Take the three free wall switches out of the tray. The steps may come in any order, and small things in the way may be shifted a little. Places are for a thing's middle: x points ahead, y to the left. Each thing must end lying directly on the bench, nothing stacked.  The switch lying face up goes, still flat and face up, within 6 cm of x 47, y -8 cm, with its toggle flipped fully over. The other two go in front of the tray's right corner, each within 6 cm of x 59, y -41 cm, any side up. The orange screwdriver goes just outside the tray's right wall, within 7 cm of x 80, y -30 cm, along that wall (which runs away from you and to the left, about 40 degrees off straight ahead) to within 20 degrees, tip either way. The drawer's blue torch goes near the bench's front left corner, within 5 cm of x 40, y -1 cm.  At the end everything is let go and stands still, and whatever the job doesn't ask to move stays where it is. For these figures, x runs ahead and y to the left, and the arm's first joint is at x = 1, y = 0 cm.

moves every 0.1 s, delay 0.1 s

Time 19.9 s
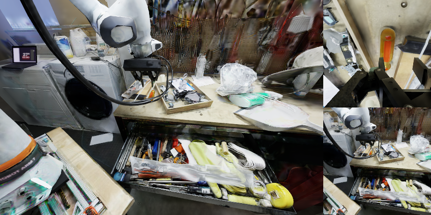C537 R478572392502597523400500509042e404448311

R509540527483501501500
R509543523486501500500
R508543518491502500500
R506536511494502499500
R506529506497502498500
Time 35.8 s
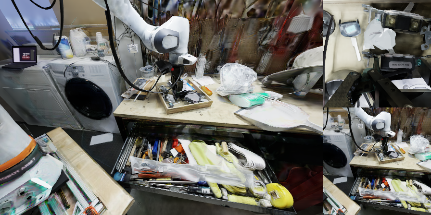C537 R516588398500600500479500598062e424470343

hold
hold
hold
hold
hold
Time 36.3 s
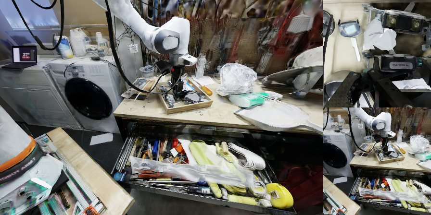C537 R516588398500600500479500598062e424470343

hold
R500499500499500500460
R500499500499500500460
R500499500499500500460
R500499500499500500460
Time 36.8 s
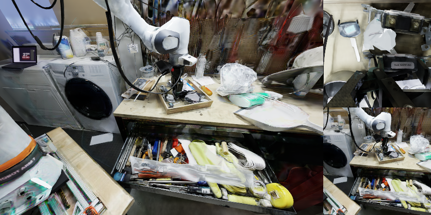C537 R516588398500600500479500598049e424470342

R497489499499500500460
R494480499499500500460
R492467498
R490456497
R490453494
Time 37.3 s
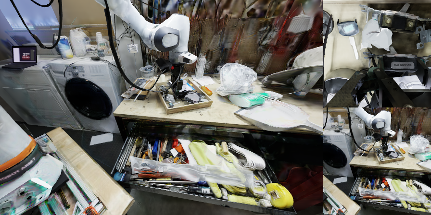C537 R515583399500600502478498598049e423468341

R491454493
R493468492498502500490
R495481492497502500490
R496492492497503500490
R496498492496502499490
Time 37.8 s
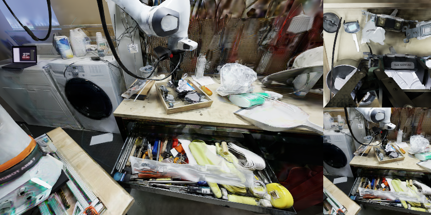C537 R514572400499600503478497597049e420463336

R496499492496502499490
R496499492496502499490
R496499494497502500490
R497498495
R498498497
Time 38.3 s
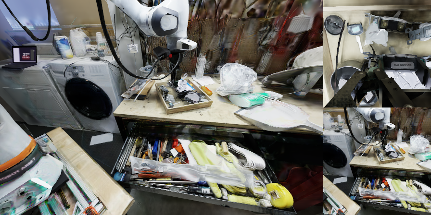C537 R513572398500600500479500598049e420463337

R499498498
R499498499
hold
hold
hold
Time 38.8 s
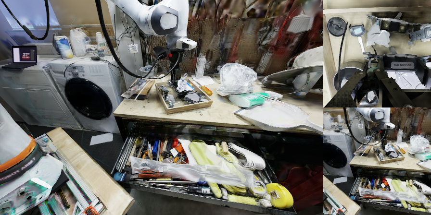C537 R513571397500600500480500598049e419462336

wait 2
R507495493500497500490
R514488485500495500490
R527484469500487500490
R538481457501480500490
R550487444501471500490
R557493437501465501490
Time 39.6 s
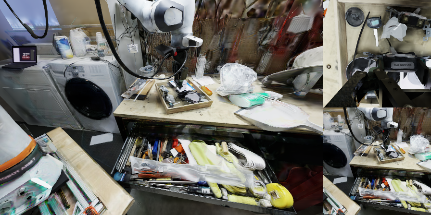C537 R521567386501600499465501594049e422462332

R561500434500462501490
R562505437500461501490
R558511449501466500490
R552517460501471500490
R541528476501480501490
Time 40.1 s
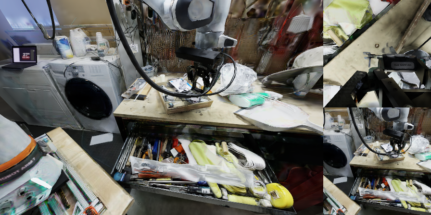C537 R540566358501600499430501571049e430463327

R533537489501488501490
R524545501502493501490
R520550508503495500490
R518547511503497499490
R517543510504498498490
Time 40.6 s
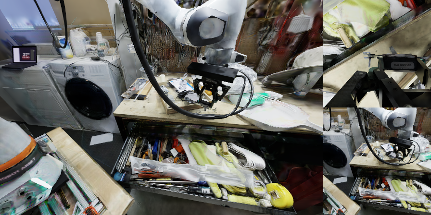C537 R544581354499600496424501565049e437469328

R516533509504498498490
R515525507504498499490
R514516506504498499490
R514510506505498499490
R514507507505498499490
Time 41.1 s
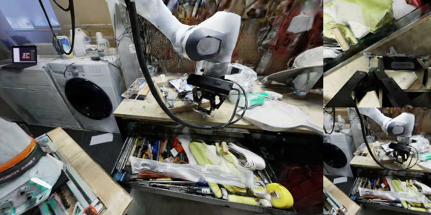C537 R544587354499600496423502564049e439472330

R514507507505499499490
R514507508505499498490
R513507508504499498490
R512507506503499499490
R509506503
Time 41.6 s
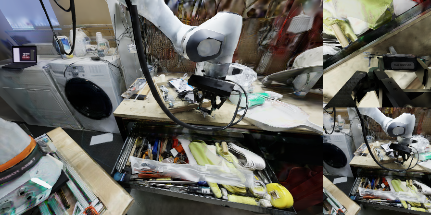C537 R546587355500600499423500564049e440473330

R506504502
R503502501
hold
R499498501
R498499500
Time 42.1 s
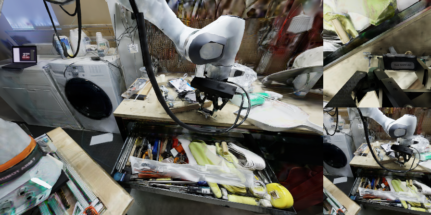C537 R548589356500600500423500563049e442475330

R498499499
R498499499
R498499499
R498499499
R498499499
R498499499
R498499499
R498499499500500500514
R498499499500500500511
R498498499500500500512
R498497499500500500506
